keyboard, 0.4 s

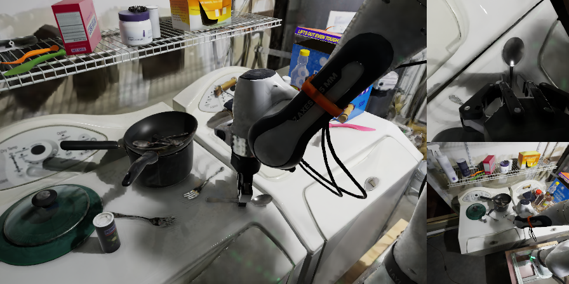R 87 544 523, 0 100 0, -2 0 -100, 29. Camera 564, 1 57 82, 100 -2 0

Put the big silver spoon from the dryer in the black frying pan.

> a1 f3
